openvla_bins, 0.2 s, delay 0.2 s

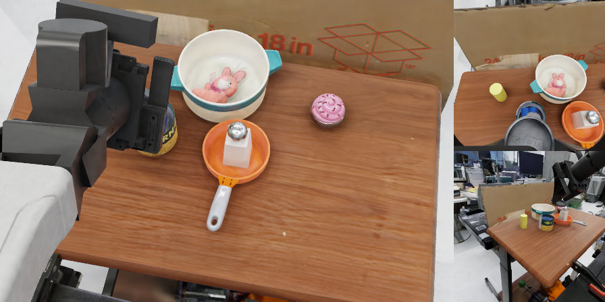R -116 -40 759, 17 -35 92, 97 22 -9, 62. Camera 798, 0 -46 -89

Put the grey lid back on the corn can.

130 123 136 113 123 125 176
